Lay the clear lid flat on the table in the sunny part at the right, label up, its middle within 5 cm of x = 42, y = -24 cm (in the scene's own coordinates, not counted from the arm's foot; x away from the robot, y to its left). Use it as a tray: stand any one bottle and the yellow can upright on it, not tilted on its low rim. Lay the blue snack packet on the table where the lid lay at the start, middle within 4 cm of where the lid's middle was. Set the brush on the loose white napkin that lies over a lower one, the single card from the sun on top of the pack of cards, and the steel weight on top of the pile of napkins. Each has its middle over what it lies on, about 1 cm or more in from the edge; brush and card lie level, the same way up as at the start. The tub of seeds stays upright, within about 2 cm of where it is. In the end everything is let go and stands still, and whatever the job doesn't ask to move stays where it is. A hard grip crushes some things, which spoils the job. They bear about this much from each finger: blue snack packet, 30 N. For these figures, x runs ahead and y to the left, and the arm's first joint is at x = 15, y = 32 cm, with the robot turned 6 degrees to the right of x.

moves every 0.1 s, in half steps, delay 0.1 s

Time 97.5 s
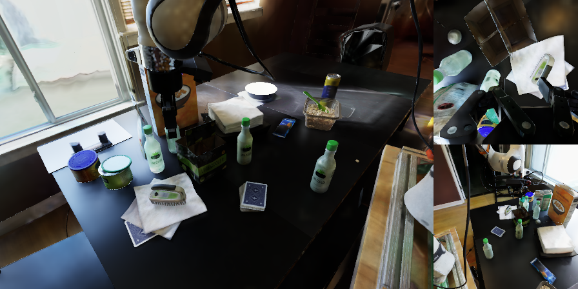C536 R467583383496600502522503402055e567457348

R510480575493468503500
R506490577492468502500
R502496579491468504500
R500506580491468504500
R496516582491468504500
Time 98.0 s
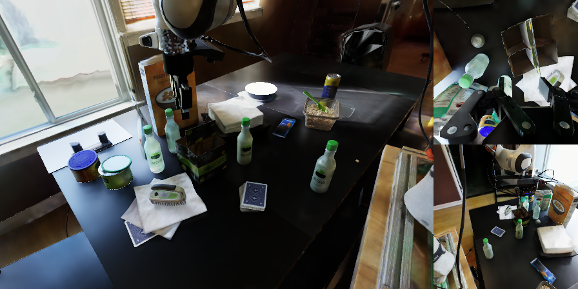C536 R473579398495600501538502408055e570457353

R491528582491468504500
R487538581490468505500
R483550577490468505500
R481560576490468505500
R477570568490468505500
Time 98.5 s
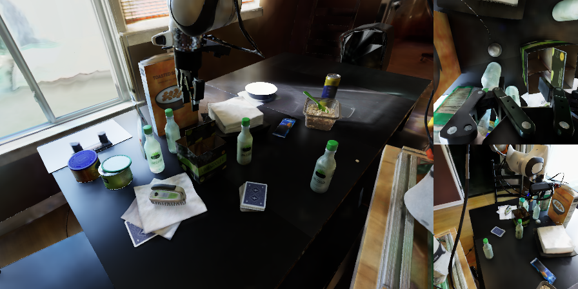C536 R477584414495600499554502416055e569462361

R474578561491468506500
R469586554490468508500
R466592547490468508500
R463592541493470507500
R462586535495474508500
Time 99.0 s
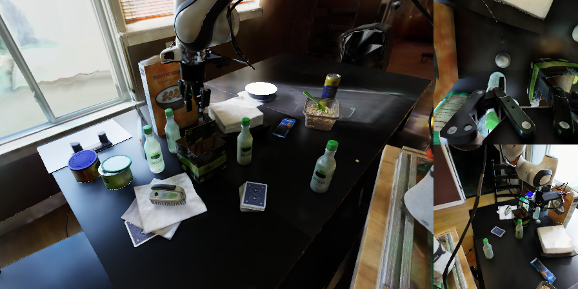C536 R477598422496600494568498427055e566471369

R460576530495476508500
R463552526497482508500
R465544526499486509500
R469538523499488509500
R470538521500488507500
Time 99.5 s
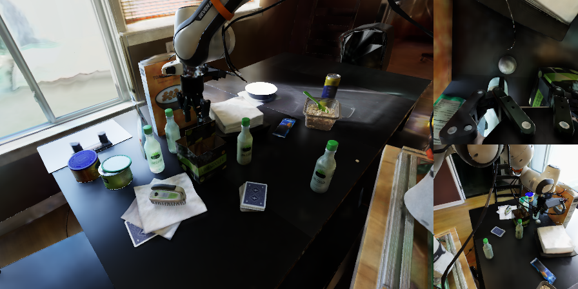C536 R475607423495600491574497433055e563479374

R473536521500488507500
R474536519500490507500
R474536519500490507500
R476534520500490507500
R476534520500490507500
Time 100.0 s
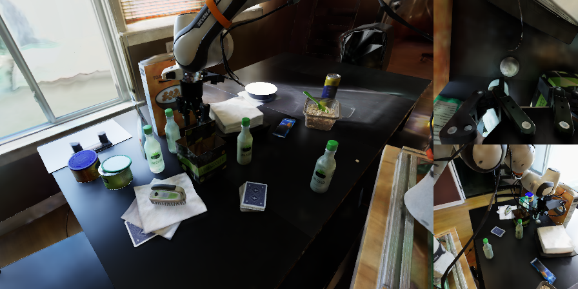C536 R475611424496599491576497436055e562482375

R476528520500492507500
R477522518500494507500
R478518517500494507500
R478514517500494507500
R481514516500494507500
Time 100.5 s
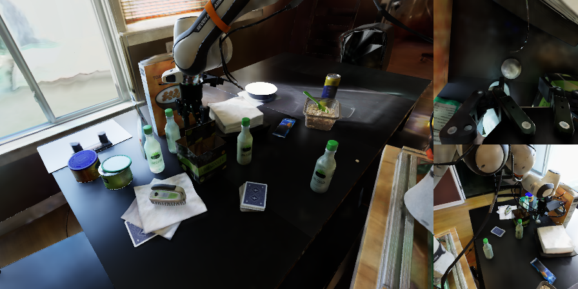C536 R474613424496599490577497437055e561484376

R481514516500494507500
R483514516501496506500
R488512511
R492508505
R496502500
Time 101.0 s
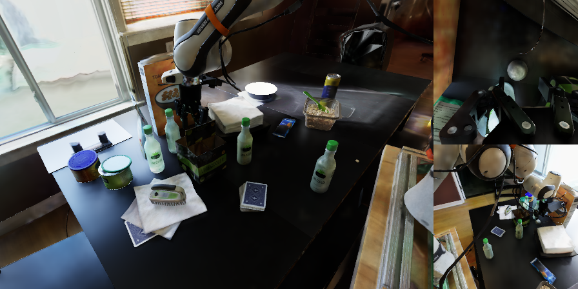C536 R472615426493599491579500438055e561487377

hold
R501494498
R503494499
R503496499
R504496498
R504496498
R504496498
R506496499
R504496498
R505520496
R506538494
R507552493
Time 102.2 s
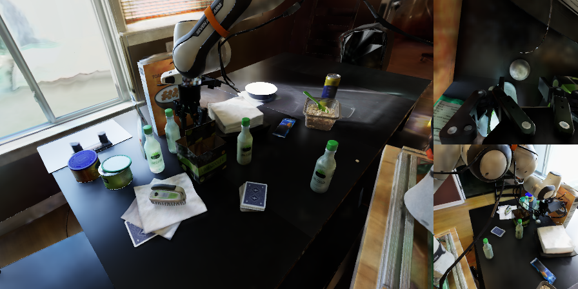C536 R471615426493599491579500439055e561488378

R505550496
R501550498
R498546499
R496542502
R493538503
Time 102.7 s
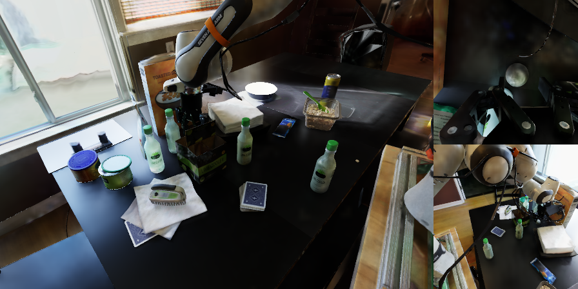C536 R472622425493599490579499439055e560491379

R492536505
R491534506
R491534506
R491534506
R490528508
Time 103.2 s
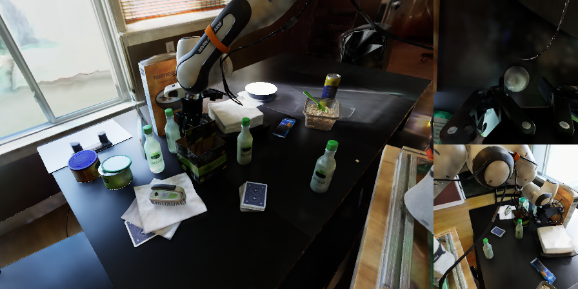C536 R473626424493599490579499439055e559493379

R492522509
R492518509
R492514509
R493514507
R493514507
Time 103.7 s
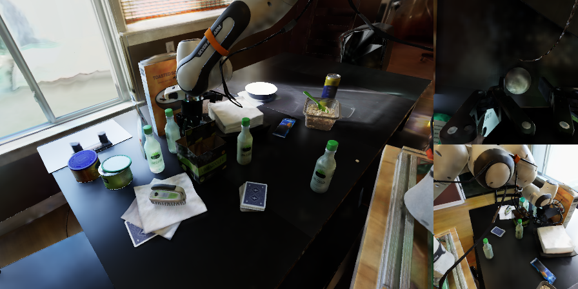C536 R472627424493599490579499439055e559494379

R494514506
R495512504
R496506502
hold
hold
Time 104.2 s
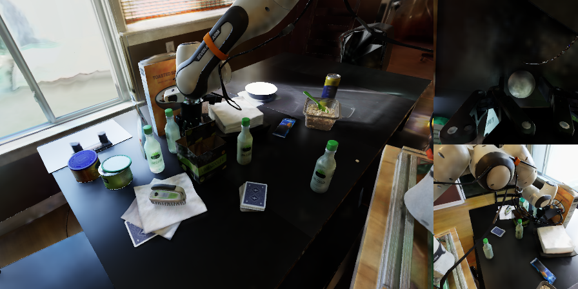C536 R471629425493599491579500439055e558496379

hold
hold
hold
hold
hold
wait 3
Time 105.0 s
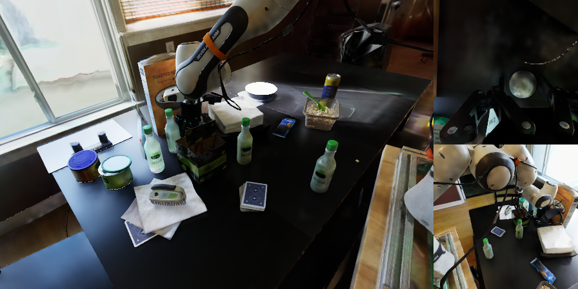C536 R471629425493599491579500439055e558496379

R503498499498500499460
R503498499498500499460
R503498499498500499460
R503498499498500499460
R503498499498500499460
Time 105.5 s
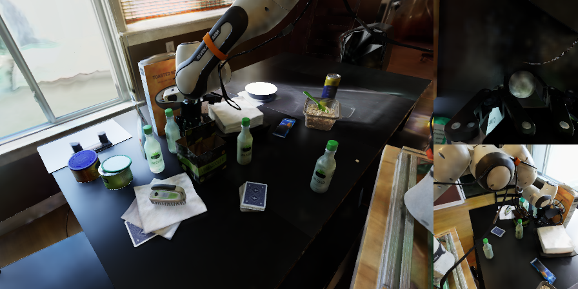C536 R471629425493599491579500438042e558496379

R503498499498500499460
hold
hold
hold
hold
hold
